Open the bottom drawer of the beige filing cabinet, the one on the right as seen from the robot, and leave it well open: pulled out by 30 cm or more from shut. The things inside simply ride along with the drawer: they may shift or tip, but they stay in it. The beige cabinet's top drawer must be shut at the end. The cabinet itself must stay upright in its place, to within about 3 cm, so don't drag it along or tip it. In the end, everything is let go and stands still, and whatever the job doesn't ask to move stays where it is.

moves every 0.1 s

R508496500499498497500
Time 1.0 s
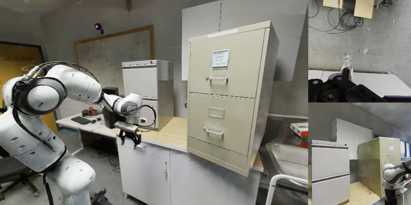C513 R453622440480598493410484540087e406513352

R517492500498497495500
R530486499497494490500
R541480500495492487500
R545478500494491486500
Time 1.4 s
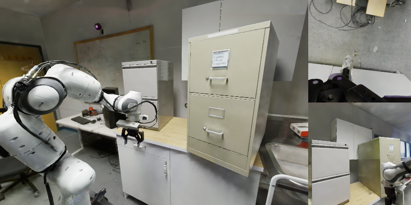C513 R459620439487599491407491536087e406513352

R546477500494490486500
R547477499493490486500
R546477498492490486500
R547476497492490486500
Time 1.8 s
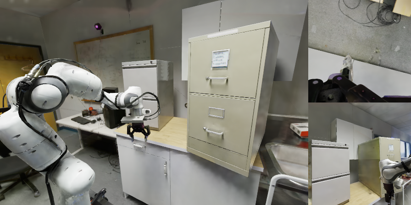C513 R474613440506599486404509527087e406512354

R547476498492490486500
R546476498492490486500
R547476498492490486500
R547476499493490486500
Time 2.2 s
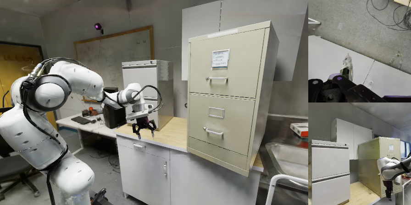C513 R487607439522596481405525517087e407512357

R547477500493490486500
R548478501494490485500
R550478503494489485500
R549479504494490485500
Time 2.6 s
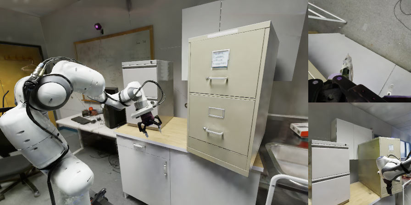C513 R500600438537590478408539507087e408512359

R549479504494490485500
R550479504494489485500
R549479504495489486500
R549479503495489486500
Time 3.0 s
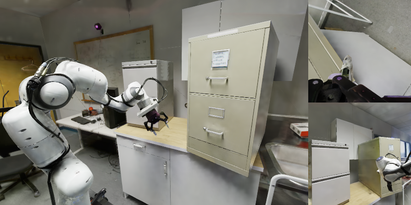C513 R514595438552582477415553496087e409512361

R550479503495489485500
R549479503494490485500
R549481503494490485500
R550481504495490485500
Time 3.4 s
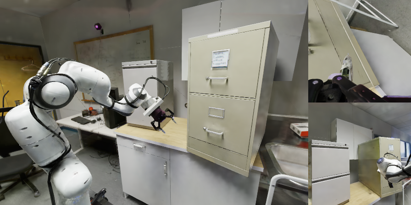C513 R528589438566572479425564484087e410512362

R550482504495490486500
R551483503496490486500
R551484504496491485500
R550485504497491485500
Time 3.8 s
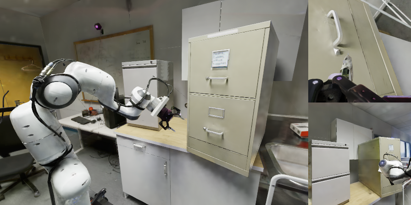C513 R542584437578560482437573472087e413512365

R548489504497492486500
R544491504498492488500
R539493505498493489500
R533494505499494491500
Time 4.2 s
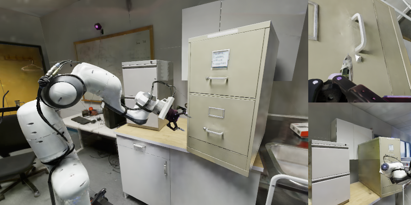C513 R553582437585550486448578465087e417512367

R527495506499495492500
R521496506500496494500
R517497505501497495500
R516498505501497496500
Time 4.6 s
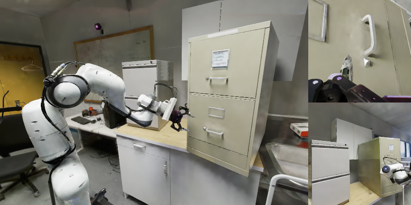C513 R558582437589545488454580462087e419513369

R515498504501497496500
R515498504501497496500
R515499504501497496500
R514499504501497496500
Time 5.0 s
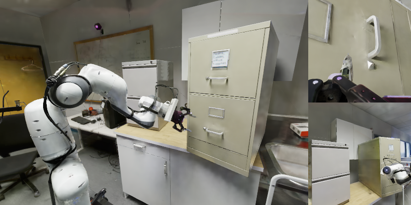C513 R562582437590542489458581460087e421513370

R511499504501498497500
R509499504502499498500
R507498504
R506497504
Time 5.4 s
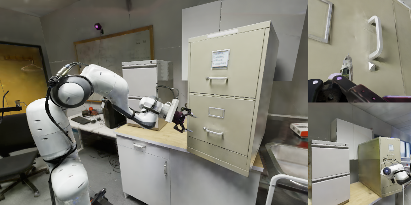C513 R563583437591541489459582460087e422513371

R505497504
R505497504
R504498503
R503499502
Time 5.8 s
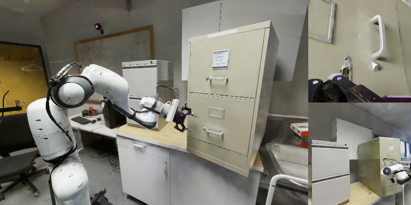C513 R564582438591540491460583460087e423513371

hold
hold
hold
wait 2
R506504496499500500495
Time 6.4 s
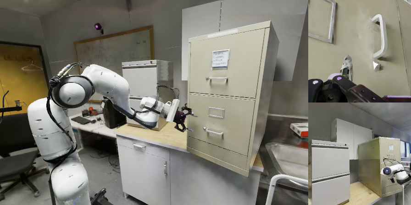C513 R564582438591540491460583461087e423513371

R514508492499500500495
R525514487500500500487
R534518484500500500491
R529516488500500500494
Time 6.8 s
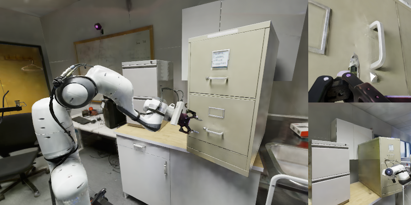C513 R571585434591540491460583460073e427514373

R529515491500500500492
R526512496500500500492
R524510498500499499493
R521508498
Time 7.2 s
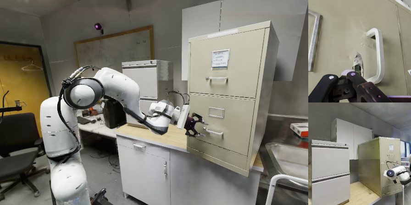C513 R578590431591539491460583460065e432516376

R519507499
R516505500
R514504501
R510502502
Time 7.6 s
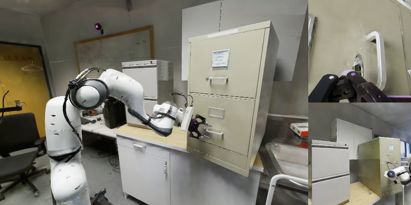C513 R583592430592539491461583460065e436517378

R509502501500500500488
R509502501500500500488
R509502501500500500490
R507501501500500500486
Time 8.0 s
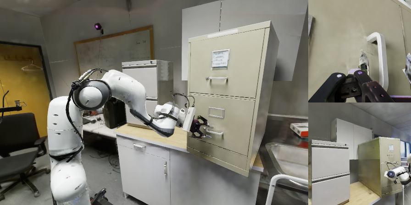C513 R585592430592539491461583460052e437518378

R505501501500500500486
R503500501500500500480
R502499501500500500489
R502499501500500500486
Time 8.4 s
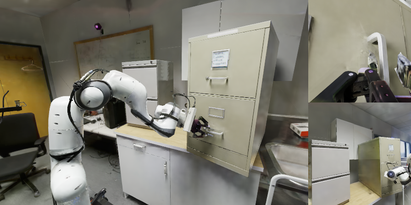C513 R586593430592539491461583459032e438518379

R502499501500500500492
R501499500500500500468
R501500500500500500476
R500500500500500500478
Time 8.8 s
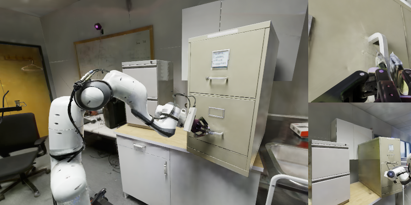C513 R586593430592539491461583460012e438518379

R500500500500500500487
R500500500500500500487
R500500500500500500487
R496500496
R492500492
R481500481
R471500471
R467500467
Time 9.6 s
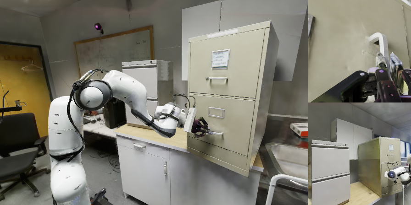C513 R586593430592538493462583459012e437518378

R457500457
R450500449
R444500443
R450500449500503501490
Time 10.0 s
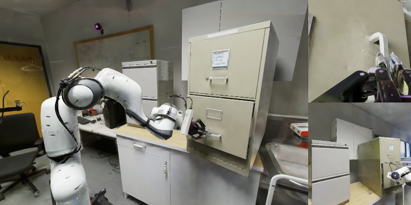C513 R580593424592538494463583459012e433516374

R448500447500503501490
R447500446500503501490
R445500444500503501490
R452500451500503501490
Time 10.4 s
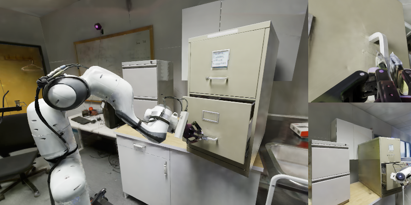C513 R570593414592539494462583459012e423513367

R451500449500503500490
R449500448500503500490
R447500445500503500490
R453500452500503500490
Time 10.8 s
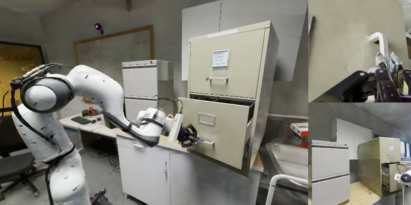C513 R563593407592539494462583459012e416512361

R452500450500503500490
R450500448500503500490
R448500446500503500490
R454499452500503499490
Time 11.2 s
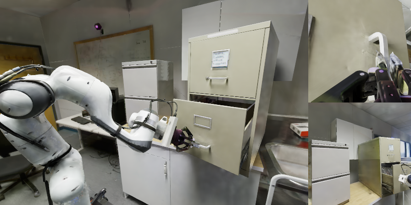C513 R553593397592540494461583459012e405513353

R452499450499504499490
R451499449499504499490
R449499446499503499490
R456499453499503499490
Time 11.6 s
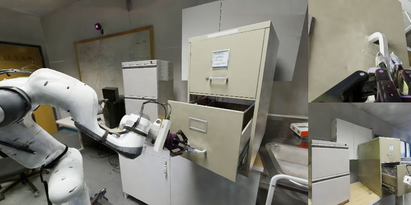C513 R545593388591540494461583460012e394515347

R455499452499503499490
R456499453499503499490
R458499455498503498490
R461499458498503498490
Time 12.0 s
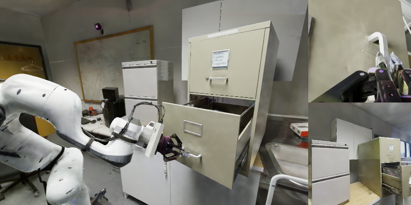C513 R537593381591541494460583460012e384519343

R465499462498503498490e446526496
R469499466498503498490e451524501
R473499470498503498490
R477499474498504498490
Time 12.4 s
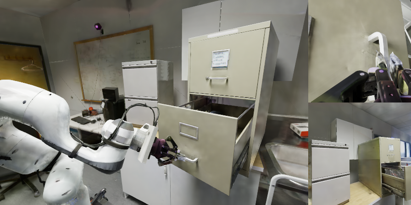C513 R531593374591541495460583460012e375523343

R479499476498504498490
R481499478498503498490
R481499478498503498490
R481499478498503498490e470516510
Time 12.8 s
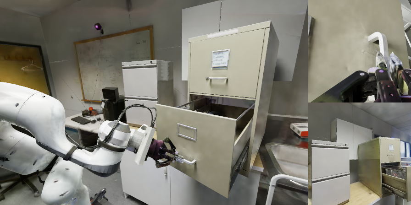C513 R529593372591541494460583460012e371525343

R483499480498503498490e473514511
R485499482498503498490
R488499484498503498490
R489499486498503498490
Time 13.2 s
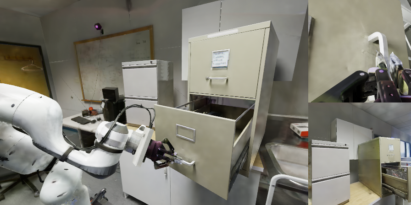C513 R527593371591541495460583460012e369526345

R490499487498503498490
R490499487498503498490
R490499487498503498490
R490499487498503498490
R490499487498503498490
R489498487498503498527
R488498487498503498527
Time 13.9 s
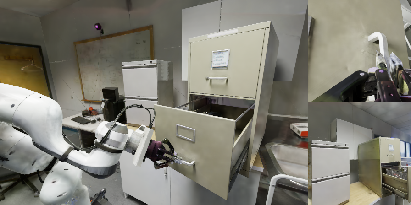C513 R527593370591541494460583460017e368526346

R480494488498503498540
R474490494498502498540
R475490498498502498540
R469484500498502498540e453530559
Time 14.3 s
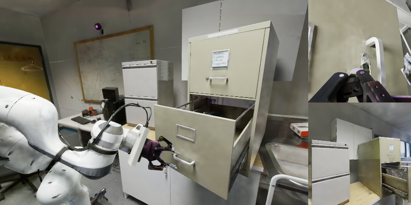C513 R523590368591541493460583461053e362529353

R463480501498501498539e456540618
R469484498497502498530
R477491492496504497521e476530582
R486498491496504498512
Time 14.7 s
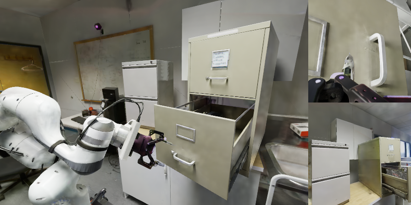C513 R517585369591541494460583461084e355534375

R491502497498502498500
R494503501e489513506
R495503501e490511504
R496503501e491510504
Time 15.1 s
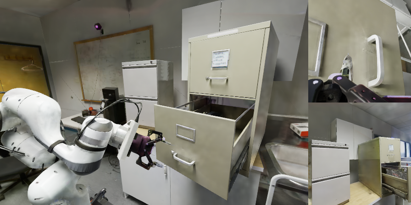C513 R515585368591540492460583460087e354536378

R496502501
R498500500e493508503
Re494507503
R500499498e496505503
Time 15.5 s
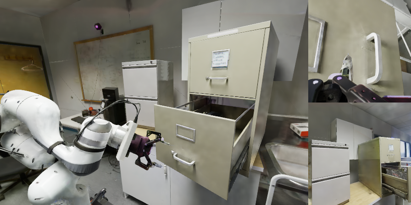C513 R514585369592539492461583460087e352538378

Re498503503
Re499502504
Re500501504
Re501500504
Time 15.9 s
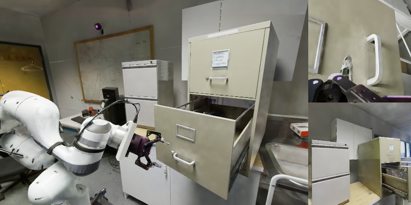C513 R514585368592538491461583460087e352538378

Re501500505
Re501500505
Re501500505
Re501500505
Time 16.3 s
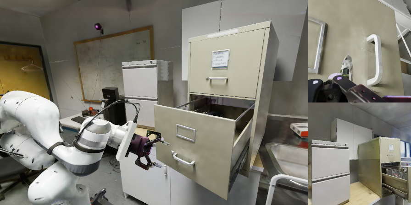C513 R514585368592539491461583460087e352538378

Re501500505
Re501500505
Re501500505
Re501500505
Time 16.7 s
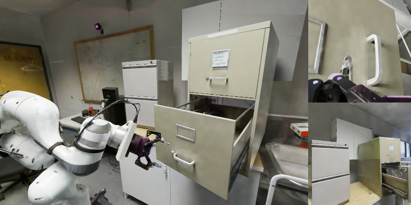C513 R514585368592539491461583460087e352538378

Re501500505
Re501500505
Re501500505
Re501500505
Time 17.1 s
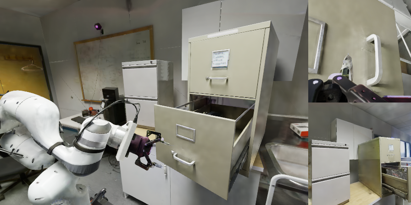C513 R514585368592539491461583460087e352538378

done
